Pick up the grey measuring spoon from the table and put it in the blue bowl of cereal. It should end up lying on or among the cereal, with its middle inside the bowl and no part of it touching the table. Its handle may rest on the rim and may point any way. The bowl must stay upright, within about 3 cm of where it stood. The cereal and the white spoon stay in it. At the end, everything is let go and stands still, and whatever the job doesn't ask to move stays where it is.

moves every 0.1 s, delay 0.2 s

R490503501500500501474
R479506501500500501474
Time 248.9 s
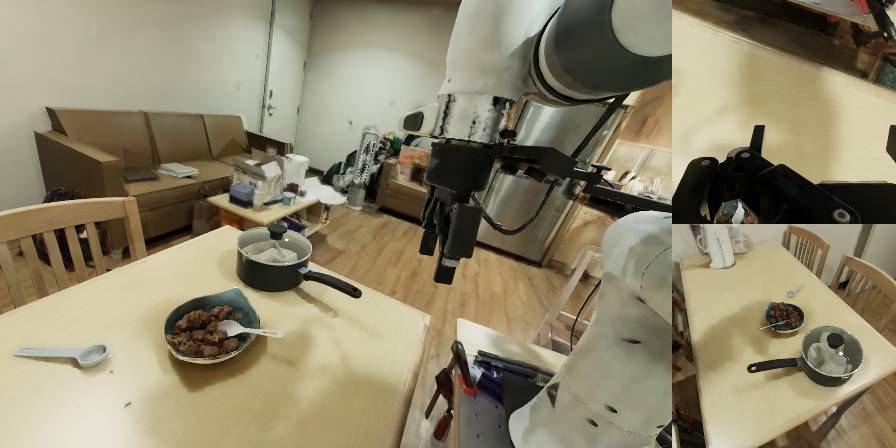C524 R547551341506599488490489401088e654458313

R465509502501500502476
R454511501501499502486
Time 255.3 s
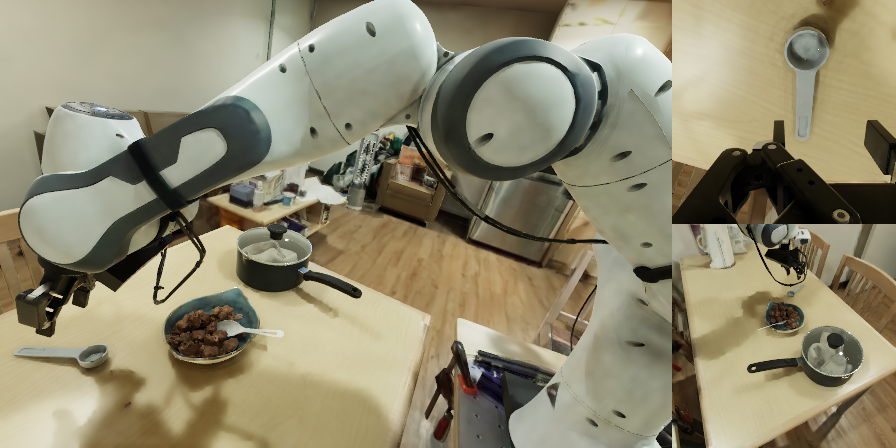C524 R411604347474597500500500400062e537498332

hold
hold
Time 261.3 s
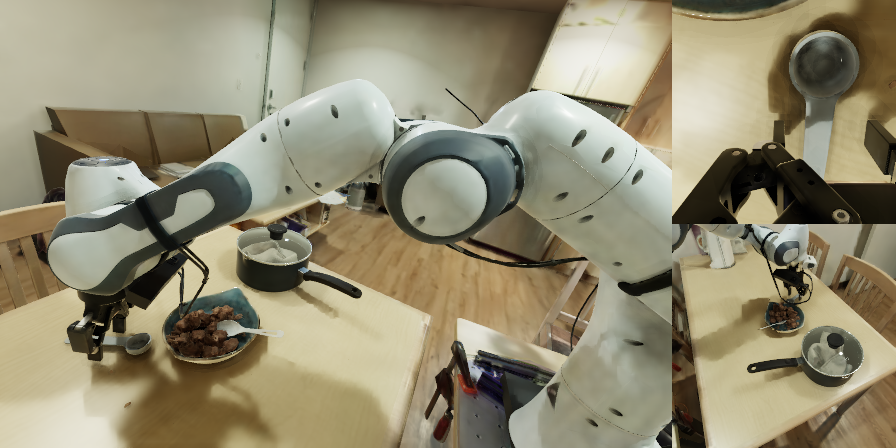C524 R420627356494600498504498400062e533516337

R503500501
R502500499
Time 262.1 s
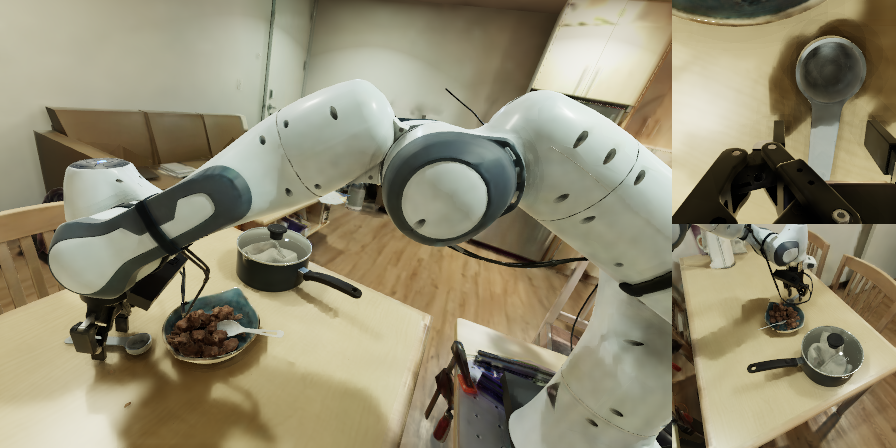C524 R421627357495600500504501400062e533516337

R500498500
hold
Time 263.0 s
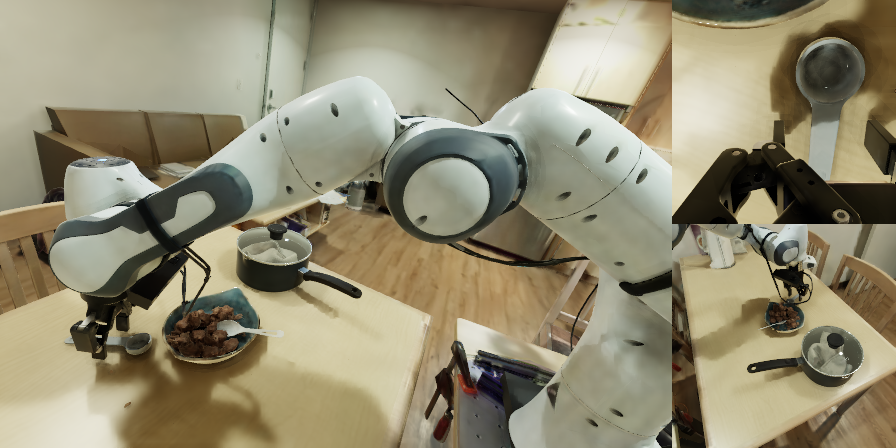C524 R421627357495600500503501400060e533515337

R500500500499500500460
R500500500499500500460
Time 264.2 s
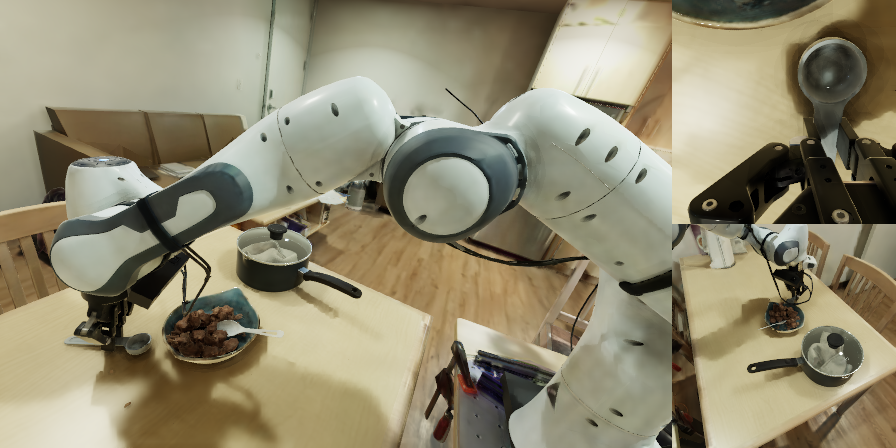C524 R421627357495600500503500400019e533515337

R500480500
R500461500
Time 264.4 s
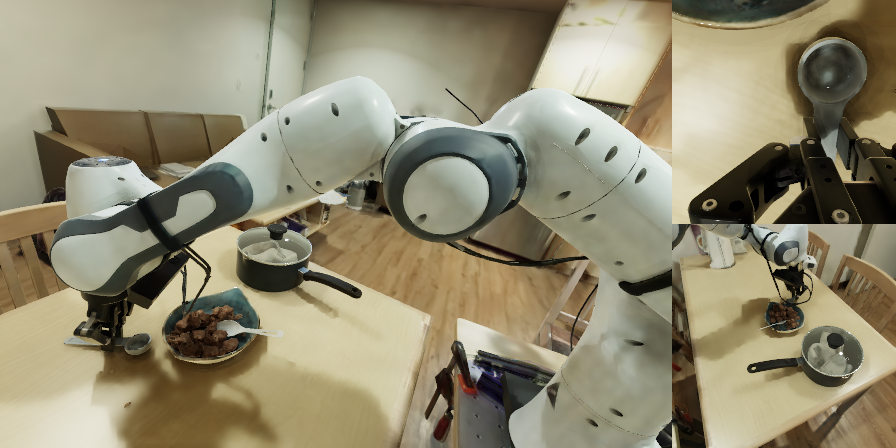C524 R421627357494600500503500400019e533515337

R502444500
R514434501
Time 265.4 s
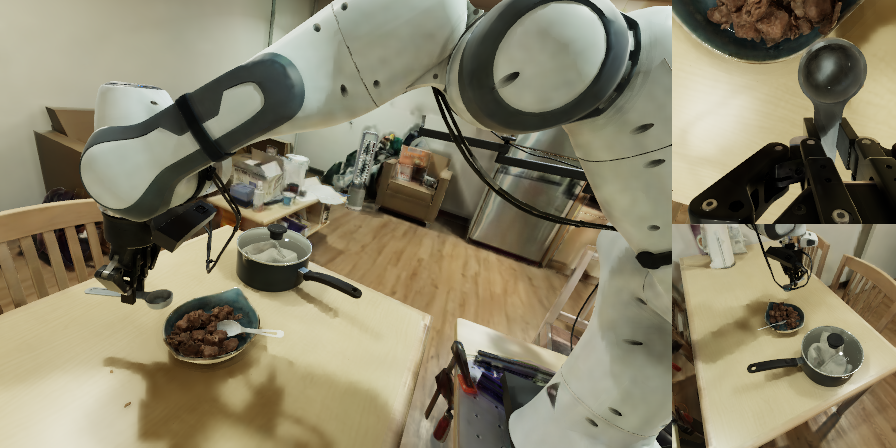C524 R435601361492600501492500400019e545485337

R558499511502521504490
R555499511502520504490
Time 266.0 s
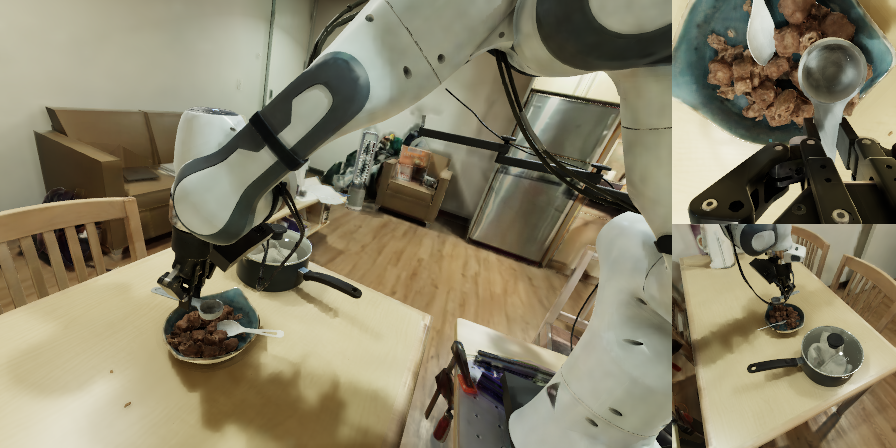C524 R454603365490599503470500405019e554472335

R510515505502507503490
R503513505502506502490
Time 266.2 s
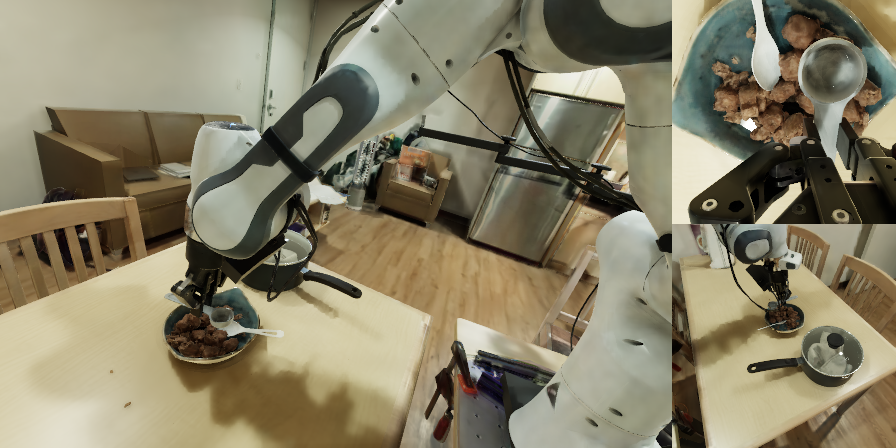C524 R459607365489599504466500406019e555472335

R499512505502505502490
R497513506502504502490
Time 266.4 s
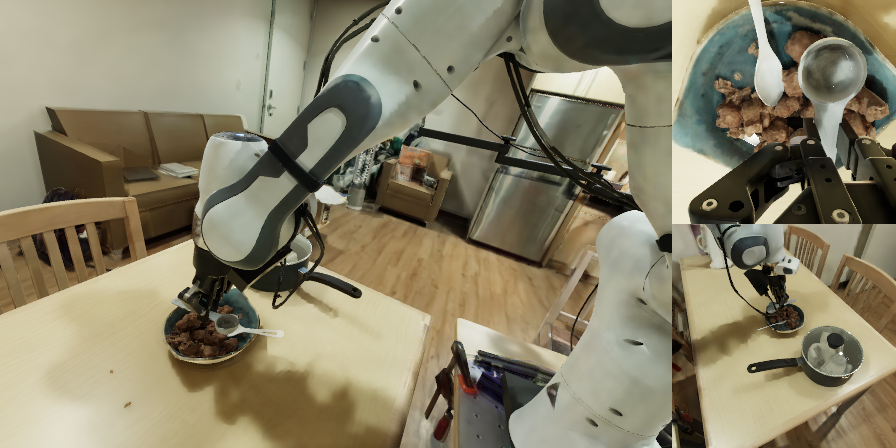C524 R461610365489599504465500407019e555472335

R495513507502504502490
R495513507501504502490
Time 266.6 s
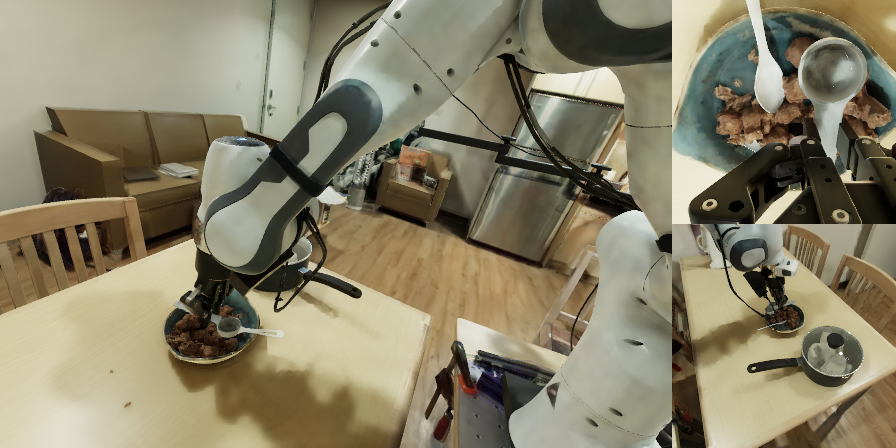C524 R462611365489599504464500407019e554472335

R494512507501504502490
R494512506501503502490
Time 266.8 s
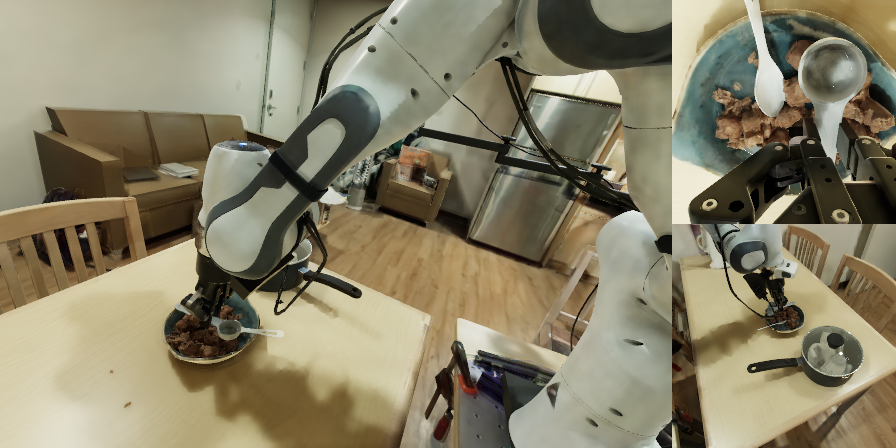C524 R462612365489599504464500407019e554473335

R493511506502503502490
R493509506502503502490
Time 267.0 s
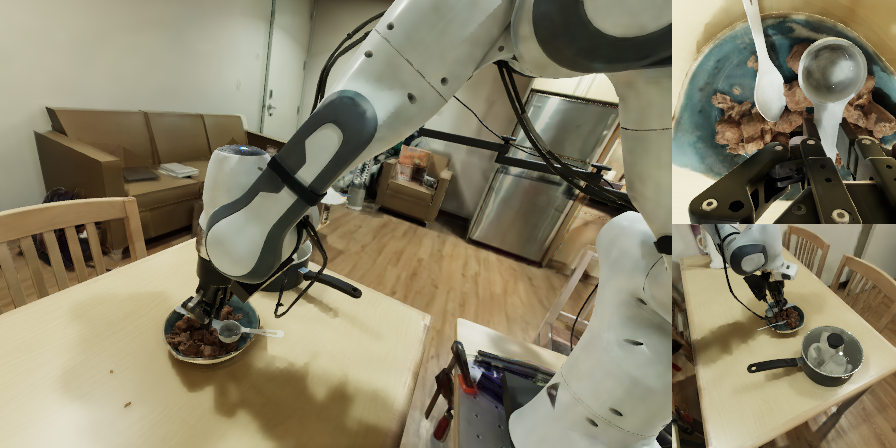C524 R463614365489599504463500407019e553473336

R492506506502503502490
R492504506501503502490
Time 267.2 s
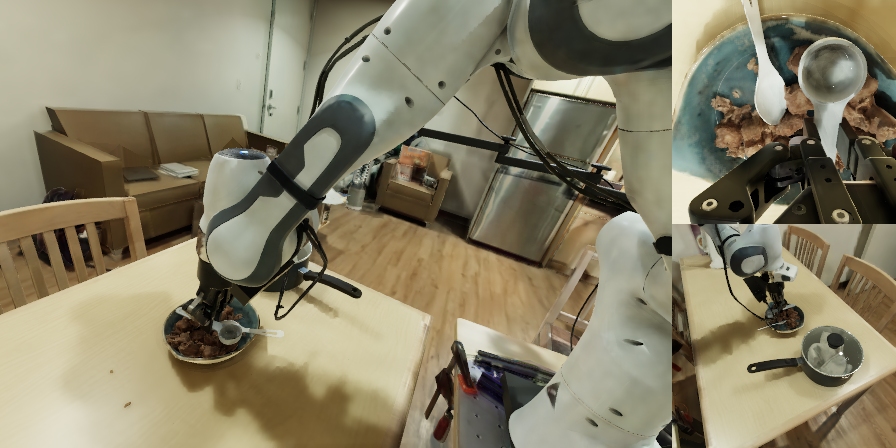C524 R463615365489599504463500407019e553474336

R492503506501503502490
R492502506501503502490
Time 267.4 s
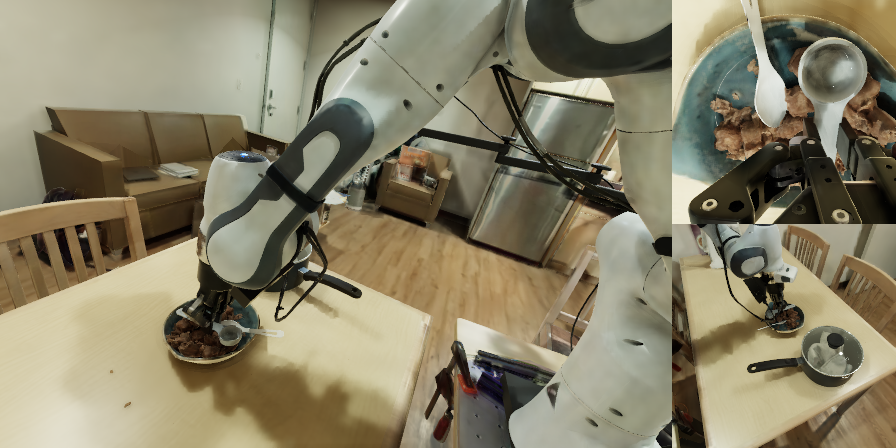C524 R463616365489599504463500407019e552474336

R492502506501503502490
R493503506
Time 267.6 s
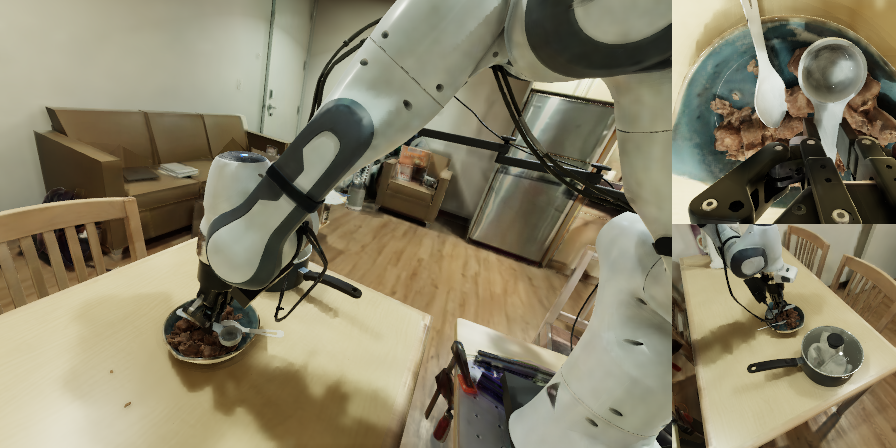C524 R463616365488599504463500407019e552474336

R494503505
R495502503
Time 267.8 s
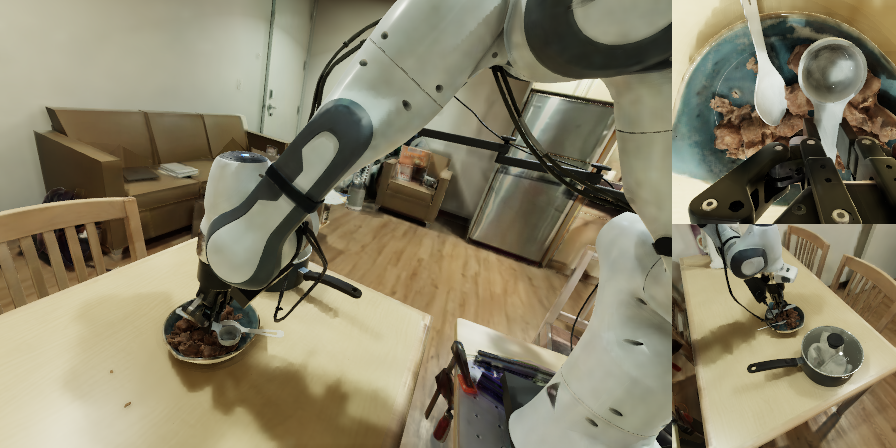C524 R462616366488599504462499408019e552475336

R496501501
R498500500
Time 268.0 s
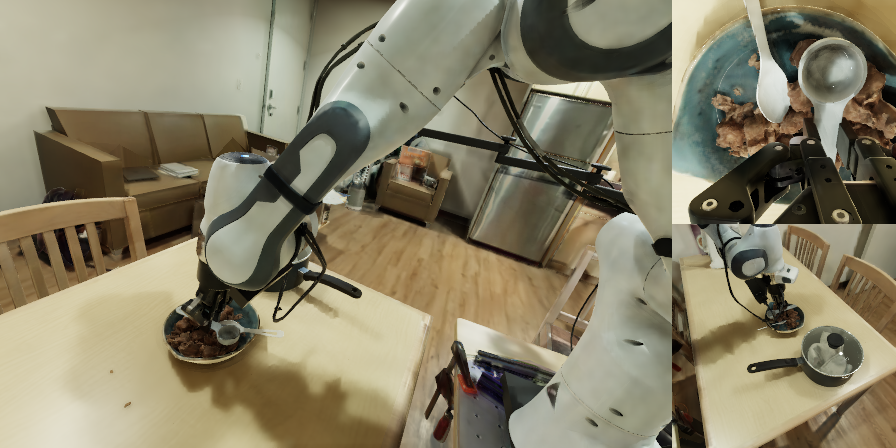C524 R462616367487599505461500408019e552475336

hold
hold
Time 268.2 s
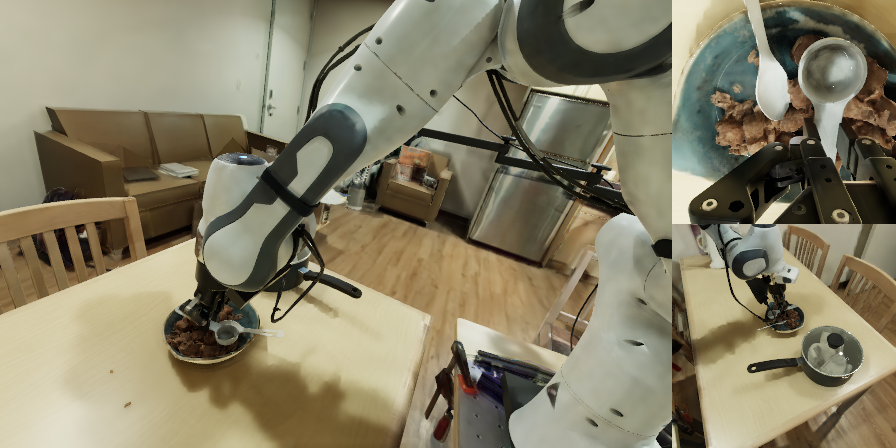C524 R461617367487599505461500408019e551476335

hold
hold
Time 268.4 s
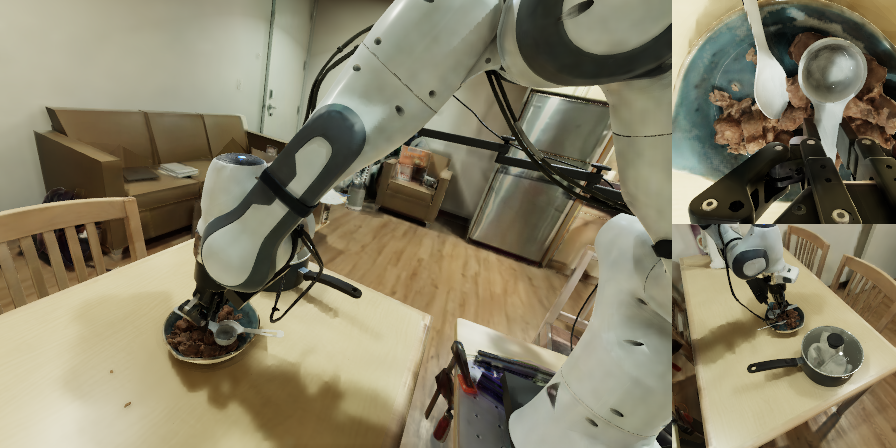C524 R461617367487599506460500408019e551476335

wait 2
R501499500500499500521
R501499500500499500521
R501499500500499500521
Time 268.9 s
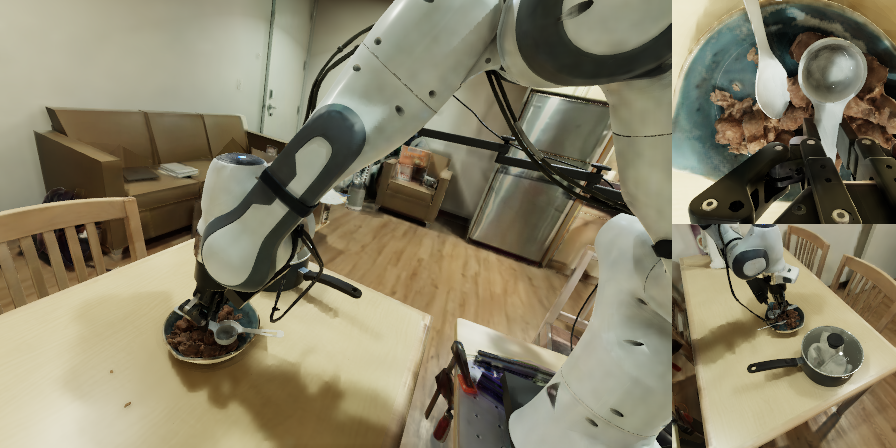C524 R461617367487599506460500408019e551476335

R501499500500499500513
hold
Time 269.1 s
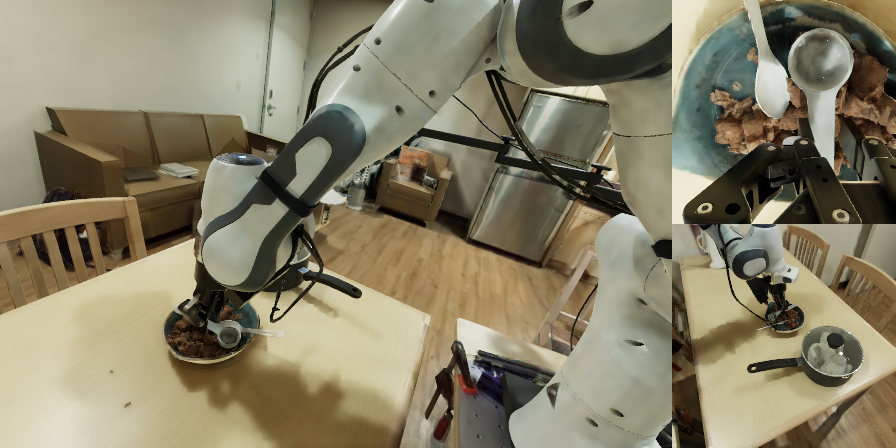C524 R461617367487599506460500408031e551476335

hold
hold
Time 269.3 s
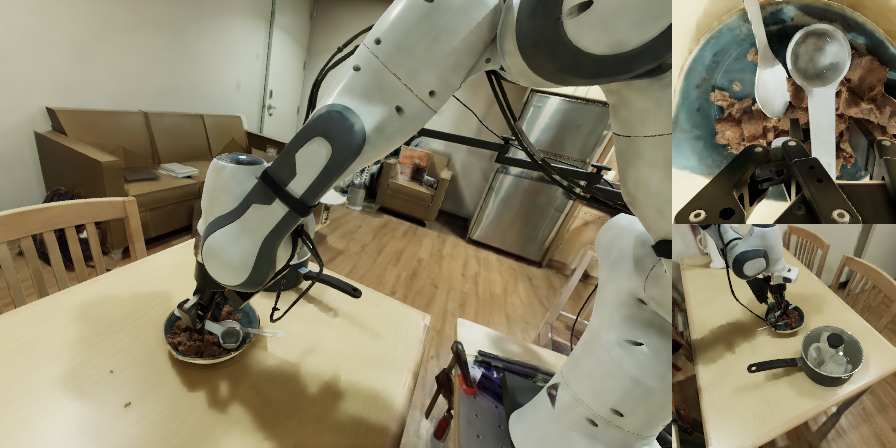C524 R461617367487599506460500408040e551476335

hold
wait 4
R501492500
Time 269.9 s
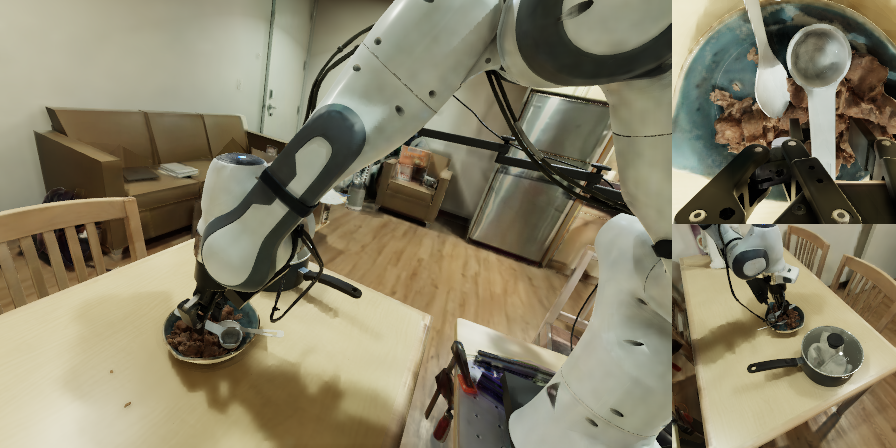C524 R461617367487599506461500408040e551476335

R501484500
R502469500500500500540
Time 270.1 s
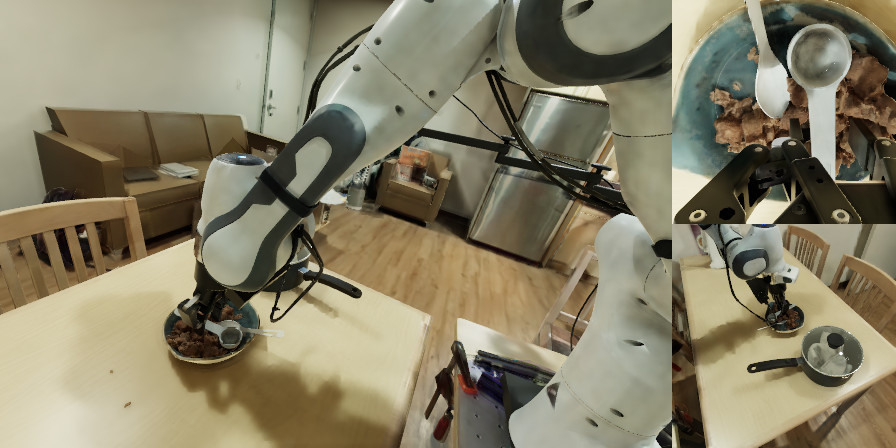C524 R461617367487599506461500408040e551476335

R503457499500500499540
R507452499500500498540
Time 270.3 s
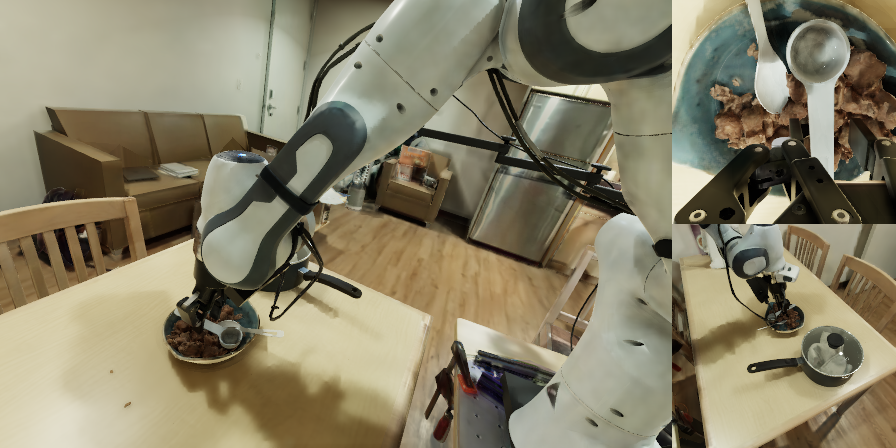C524 R460615367486599506461500408041e552475335

R509452499500500498537
R511461498500500497529
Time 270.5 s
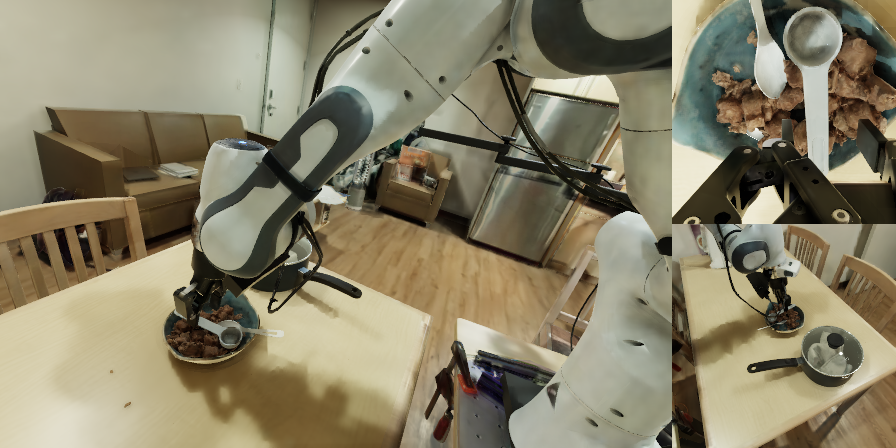C524 R459609367485599505461499408055e554473335

R511471497500501497520
R510485497501501497511
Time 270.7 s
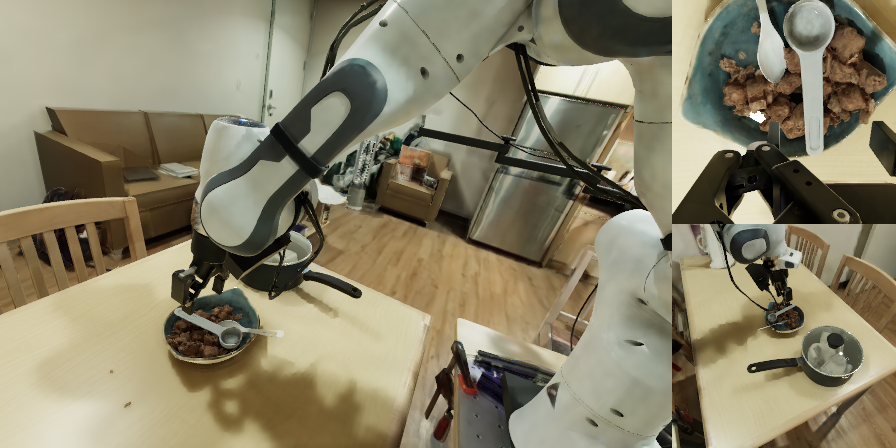C524 R458602368485599505462499408072e557469334

R509494497
R509500498
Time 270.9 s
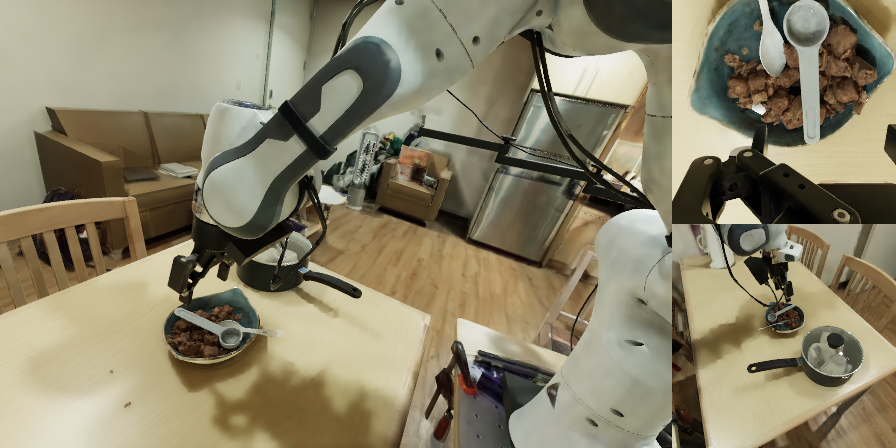C524 R459597367485599505462499408087e560467334

R508501498
R507501499
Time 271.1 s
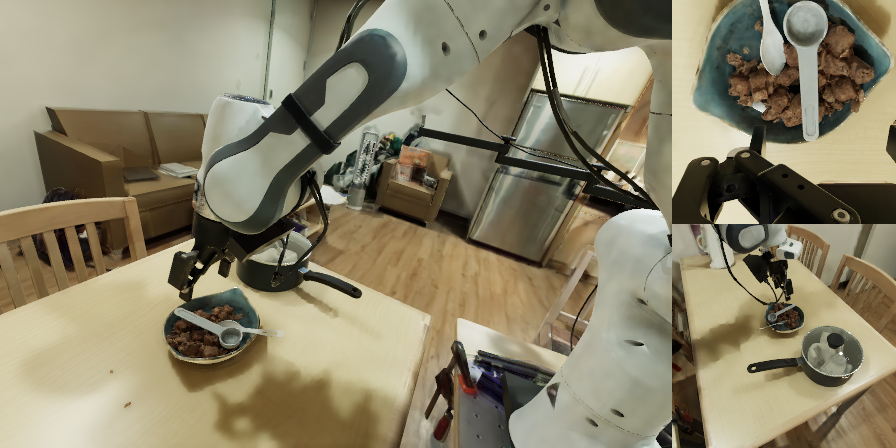C524 R459596367485599505462499407088e560466334

R506500499
R505499499
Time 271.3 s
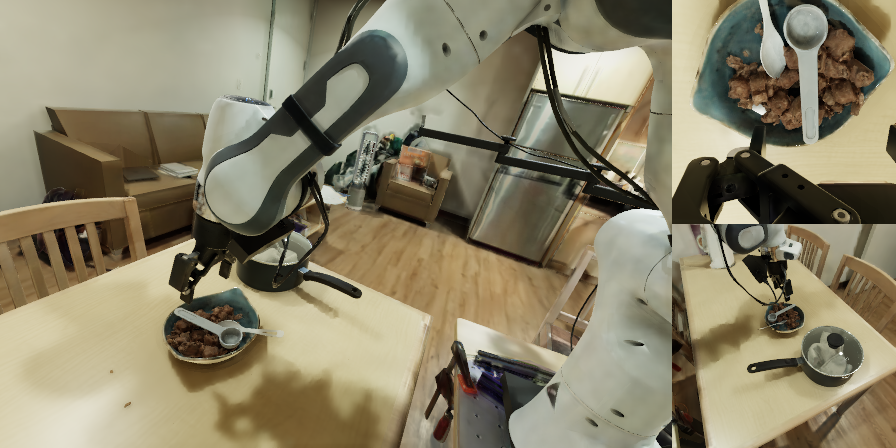C524 R460597367486599505462499407088e560466333

R503499498
R502498499
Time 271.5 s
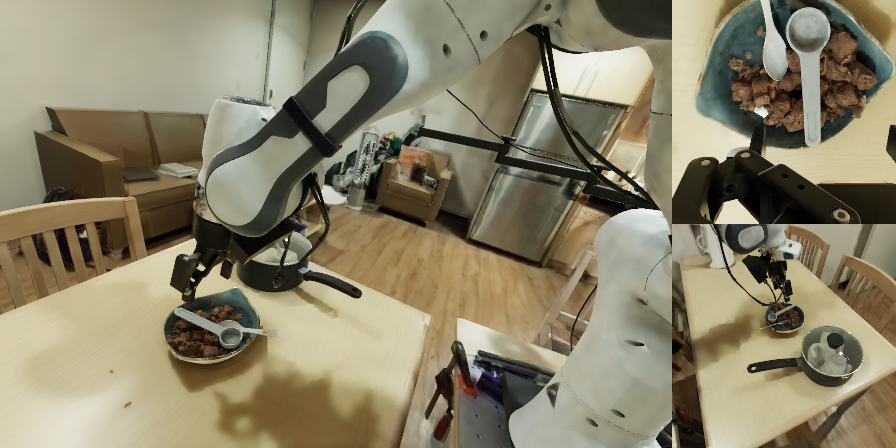C524 R460597367487599506462500408088e560466333

hold
hold
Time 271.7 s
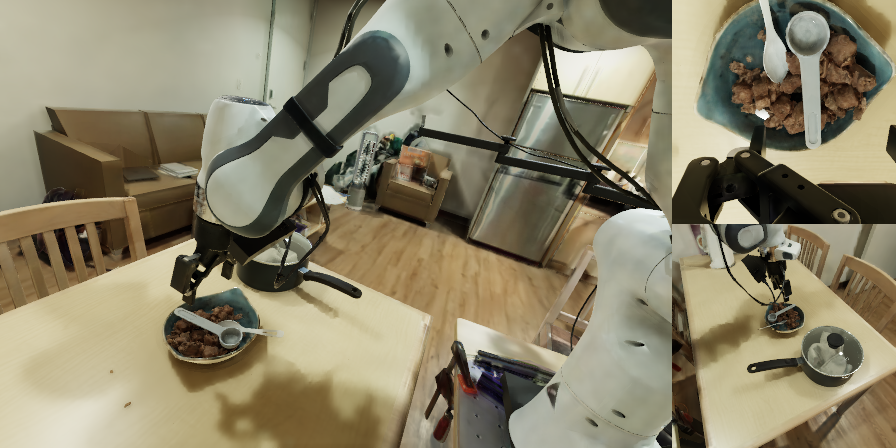C524 R461597367487599506461501408088e560466333

hold
hold
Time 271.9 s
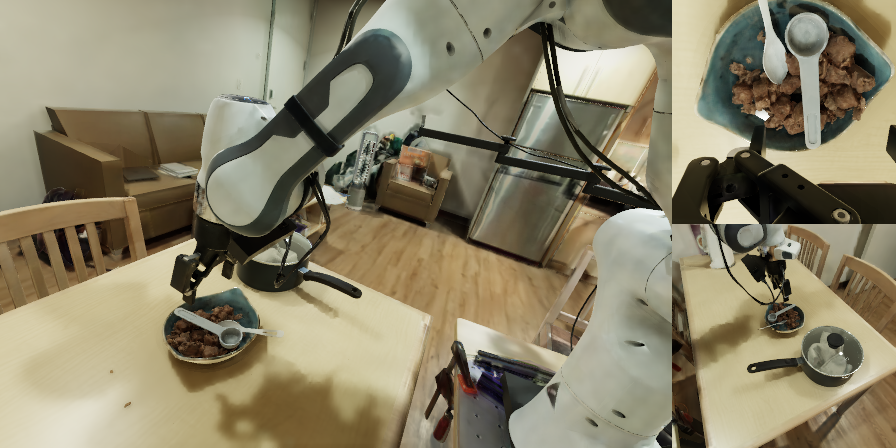C524 R461596367487599506461501408088e561465333

hold
hold
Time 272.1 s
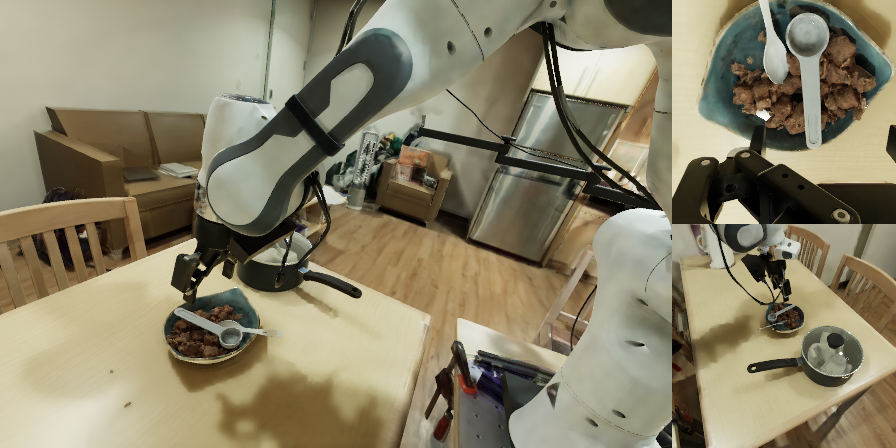C524 R461596367488599506461501408088e561465333

hold
hold
